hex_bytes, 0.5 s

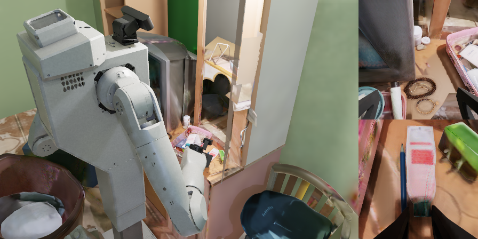R 135 1133 1275, 32 75 58, 86 2 -50, 26. L -124 980 1498, 65 61 45, 58 -1 -81, 89. Camera 1155, 0 56 83, 100 0 0

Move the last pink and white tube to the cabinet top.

AD34405889928EF6027EB800800800800800800025
